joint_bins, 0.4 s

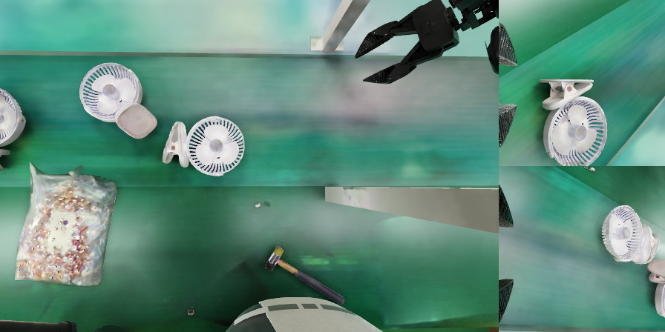R joints -63 -31 49 -49 -8 -4 96, 531 -172 200, -21 64 -74, 96 26 -5, 51. L joints 4 13 71 -124 89 89 68, 256 629 189, 41 54 -73, 83 -56 6, 37. Camera 278 92 782, 7 -3 -100, 0 -100 3

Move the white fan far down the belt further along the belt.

128 128 128 128 128 128 128 144 132 129 126 128 133 123 131 105
